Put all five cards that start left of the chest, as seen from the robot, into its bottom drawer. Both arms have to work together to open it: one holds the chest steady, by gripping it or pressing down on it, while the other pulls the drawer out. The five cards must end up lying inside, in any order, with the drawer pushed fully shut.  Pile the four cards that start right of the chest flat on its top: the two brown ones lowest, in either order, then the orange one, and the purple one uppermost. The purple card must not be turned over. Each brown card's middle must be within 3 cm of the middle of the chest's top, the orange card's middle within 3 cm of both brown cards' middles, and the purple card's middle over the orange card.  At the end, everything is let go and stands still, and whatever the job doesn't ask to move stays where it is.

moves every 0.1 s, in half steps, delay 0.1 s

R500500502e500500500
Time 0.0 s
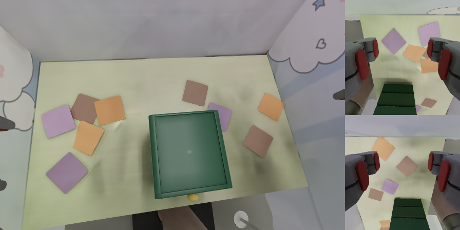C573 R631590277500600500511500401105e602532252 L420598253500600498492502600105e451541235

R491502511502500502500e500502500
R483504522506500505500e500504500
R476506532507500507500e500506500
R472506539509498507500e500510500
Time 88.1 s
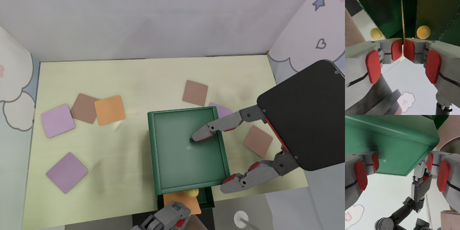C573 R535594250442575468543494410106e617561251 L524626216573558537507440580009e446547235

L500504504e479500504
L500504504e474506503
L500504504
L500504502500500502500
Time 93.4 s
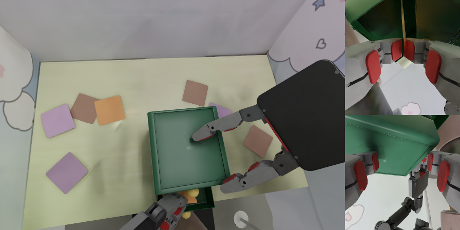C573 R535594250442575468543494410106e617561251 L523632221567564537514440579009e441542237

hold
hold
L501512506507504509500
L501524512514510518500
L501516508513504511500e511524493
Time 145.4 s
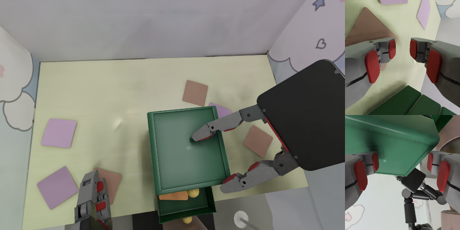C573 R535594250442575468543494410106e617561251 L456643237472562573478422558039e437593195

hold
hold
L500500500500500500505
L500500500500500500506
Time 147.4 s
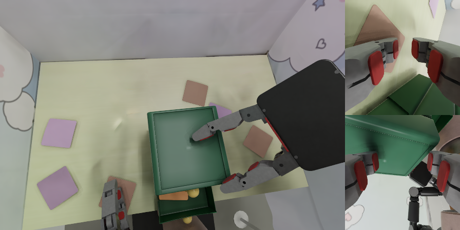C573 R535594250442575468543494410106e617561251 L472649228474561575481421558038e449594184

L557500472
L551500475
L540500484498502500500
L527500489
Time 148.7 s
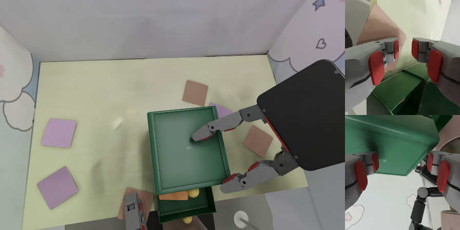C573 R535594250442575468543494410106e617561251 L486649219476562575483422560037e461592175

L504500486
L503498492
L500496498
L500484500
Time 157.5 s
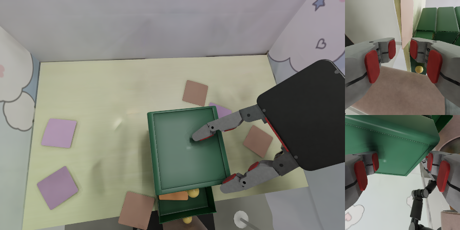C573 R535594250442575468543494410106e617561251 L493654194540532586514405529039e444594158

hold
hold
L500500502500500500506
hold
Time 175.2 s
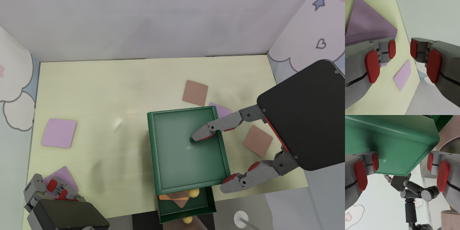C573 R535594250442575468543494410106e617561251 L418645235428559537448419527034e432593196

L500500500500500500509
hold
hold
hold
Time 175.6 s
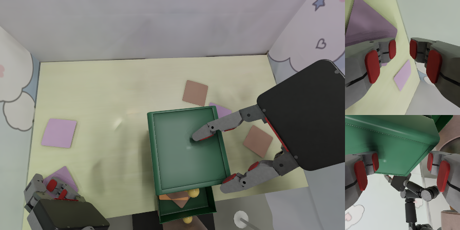C573 R535594250442575468543494410106e617561251 L418645235428559537448419527035e432593196

L500500500500500500506
hold
hold
L500500500500500500505
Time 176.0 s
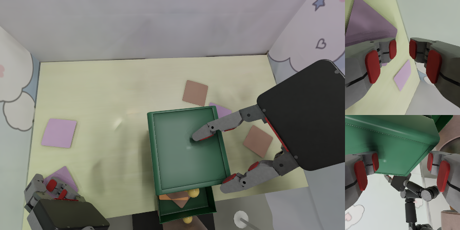C573 R535594250442575468543494410106e617561251 L418645235428559537448419527034e432593196

L500500500500500500507
hold
hold
L500500500500500500507
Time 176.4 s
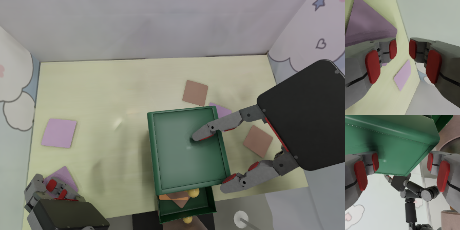C573 R535594250442575468543494410106e617561251 L418645235428559537448419527036e432593196

L500500500500500500505
hold
hold
L500500500500500500508
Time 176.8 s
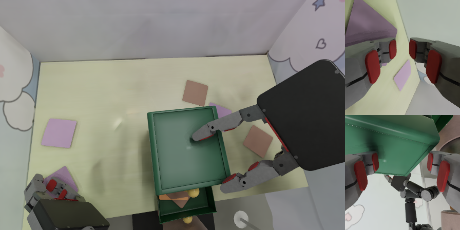C573 R535594250442575468543494410106e617561251 L418645235428559537448419527037e432593196

hold
hold
hold
L500500500500500500507
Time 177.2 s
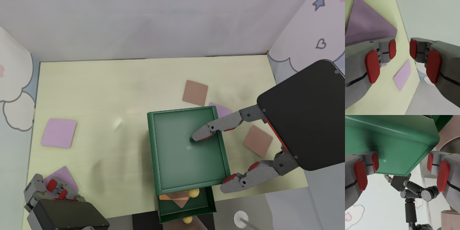C573 R535594250442575468543494410106e617561251 L418645235428559537448419527038e432593196

hold
hold
L500500500500500500505
L500500500500500500506
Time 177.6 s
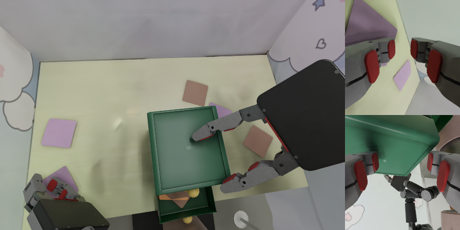C573 R535594250442575468543494410106e617561251 L418645235428559537448419527040e432593196

hold
hold
L500500500500500500508
hold
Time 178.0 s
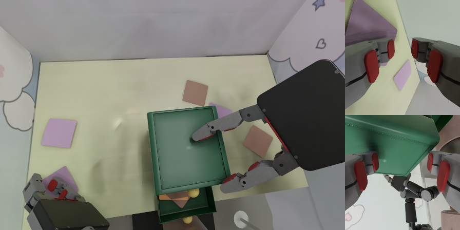C573 R535594250442575468543494410106e617561251 L418645235428559537448419527041e432593196

hold
hold
L500500500500500500507
hold
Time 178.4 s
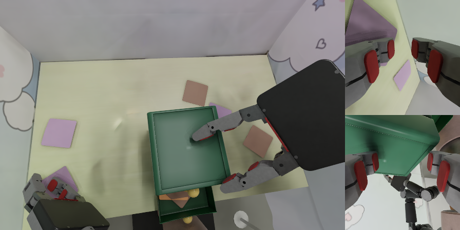C573 R535594250442575468543494410106e617561251 L418645235428559537448419527041e432593196

hold
hold
L500500500500500500506
hold
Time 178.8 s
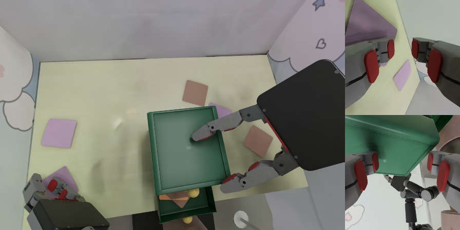C573 R535594250442575468543494410106e617561251 L418645235428559537448419527040e432593196

hold
L500500500500500500508
L500500500500500500505
hold
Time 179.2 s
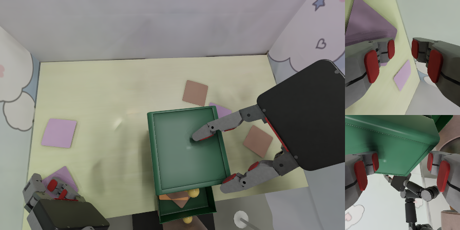C573 R535594250442575468543494410106e617561251 L418645235428559537448419527038e432593196

hold
L500500500500500500508
hold
hold
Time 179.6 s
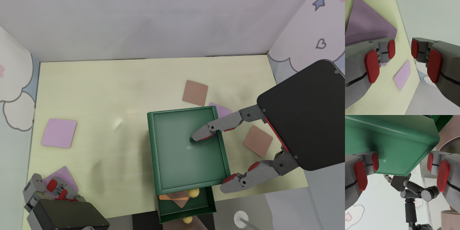C573 R535594250442575468543494410106e617561251 L418645235428559537448419527036e432593196

hold
L500500500500500500506
L500506500
L500514500
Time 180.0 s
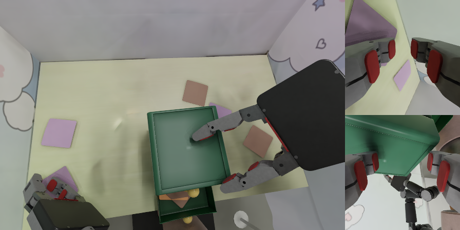C573 R535594250442575468543494410106e617561251 L418645235429559537448419527035e432593196

L500516500502498500507
L500514500
L500512500e498492520
L500510500e497490524
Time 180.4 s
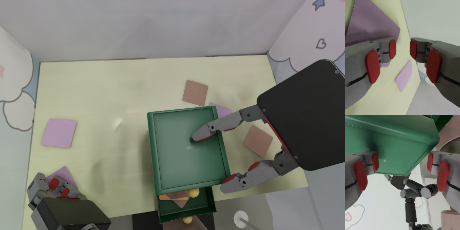C573 R535594250442575468543494410106e617561251 L418648235428559537448419526036e432593196

L500504504
L500504502
L515502496500508500500
L529500491498514500500
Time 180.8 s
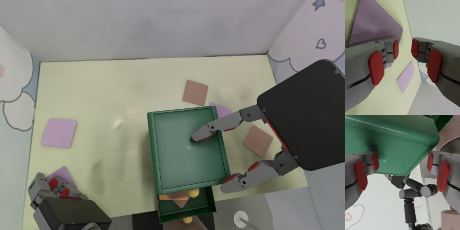C573 R535594250442575468543494410106e617561251 L418649236428558538448419527038e432592198

L546502487498522498500e519500496
L558502484500526498500e523502492
L564500485500528500500
L566500483498530500500
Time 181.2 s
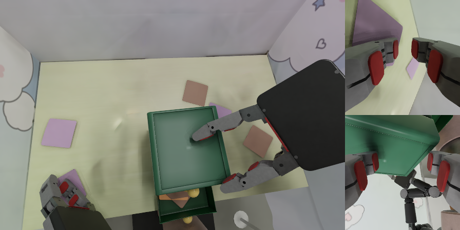C573 R535594250442575468543494410106e617561251 L428649233436559549453419536038e436593196

L566502483498530498500
L566502483500528498500
L566500483500526500500
L566500481498526500500
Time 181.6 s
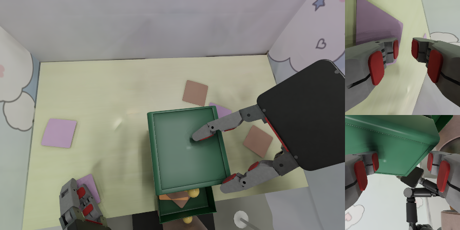C573 R535594250442575468543494410106e617561251 L442649230448559562462419545038e441594191

L566502483498526498500
L566502485498526498500
L566500485498524500500
L566500485500522500500
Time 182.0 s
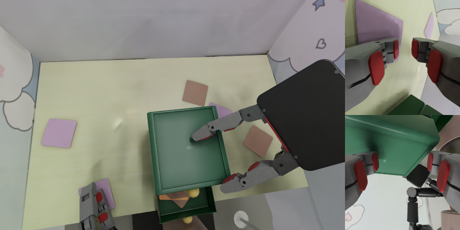C573 R535594250442575468543494410106e617561251 L456649226461560570471420553038e447594188

L568500485500522498500
L566500487498522500500
L566500489498522500500
L568500489500522498500
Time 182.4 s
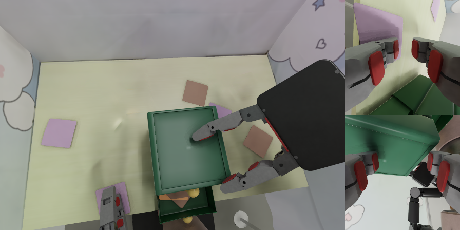C573 R535594250442575468543494410106e617561251 L471649223474561575481421558038e453593186

L561500491500520500500
L555500492498516500500
L541500496498512498500
L530500499500508498500
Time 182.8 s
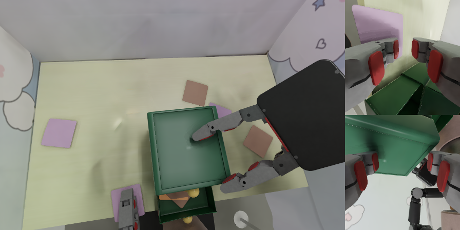C573 R535594250442575468543494410106e617561251 L484649222485562577489421561037e458591185

L516500500
hold
hold
hold
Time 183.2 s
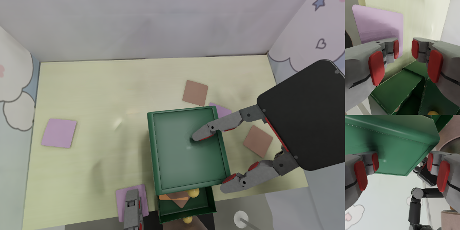C573 R535594250442575468543494410106e617561251 L486649221487562577490422561037e459591185

L503500494
L507500491
L511502487
L514502483
L514500483
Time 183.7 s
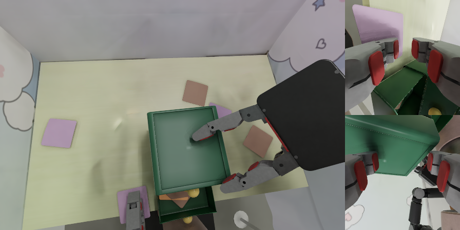C573 R535594250442575468543494410106e617561251 L488649220487562578490421561037e460591183

L514500481
L512500485
L509500491
L505498494
